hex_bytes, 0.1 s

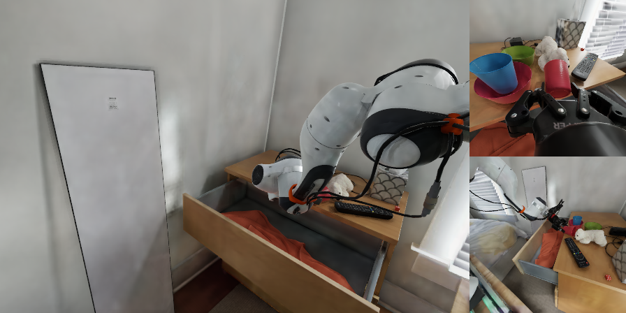R 366 475 834, 78 44 44, 49 -2 -87, 67. Camera 507, 3 36 93, 100 -7 0

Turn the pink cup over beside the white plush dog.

80F7FB7F78067F980319F
